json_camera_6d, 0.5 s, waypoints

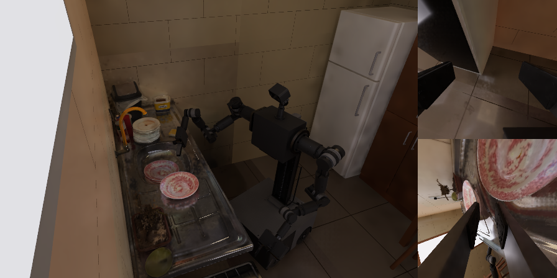R -199 95 1787, -15 92 -36, 11 38 92, 19. L 303 698 1569, -58 82 2, -61 -45 66, 86. Base. Head -12 30. Camera 1175, 0 -83 -56
{"right": {"position": [-0.199, 0.095, 1.787], "rotation": [-0.982, -0.102, 0.159, 0.109, 0.382, 0.918], "gripper": 0.019}, "left": {"position": [0.303, 0.698, 1.569], "rotation": [-0.543, -0.369, -0.754, -0.609, -0.446, 0.656], "gripper": 0.086}, "base": [0.000, 0.000, 0.000], "head": [-0.208, 0.524]}

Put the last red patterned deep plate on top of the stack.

{"right": {"position": [-0.147, 0.150, 1.720], "rotation": [-0.984, -0.104, 0.143, 0.097, 0.361, 0.927], "gripper": 0.020}, "left": {"position": [0.302, 0.698, 1.569], "rotation": [-0.543, -0.369, -0.754, -0.607, -0.447, 0.657], "gripper": 0.086}, "base": [0.000, 0.000, 0.001], "head": [-0.208, 0.523]}
